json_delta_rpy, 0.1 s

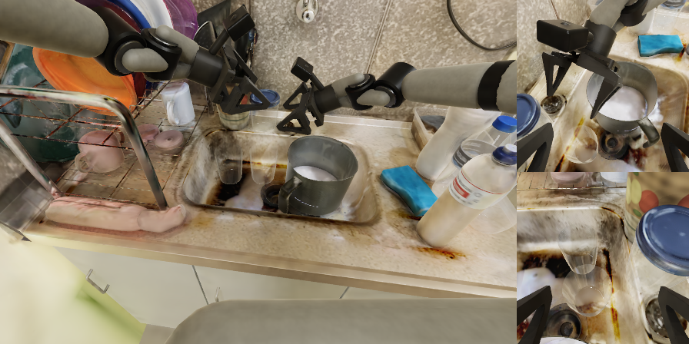R 610 -16 106, 22 80 -55, 97 -24 4, 89. L 524 55 218, 24 -83 -51, -97 -25 -5, 89. Base. Camera 65 60 462, 70 -2 -72, -1 -100 1

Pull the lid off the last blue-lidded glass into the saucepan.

{"right": {"position": {"x": 10.9, "y": -10.1, "z": -3.7}, "rotation": {"roll": 2.2, "pitch": 0.9, "yaw": -4.3}, "grip": 1.00}, "left": {"grip": 1.00}}
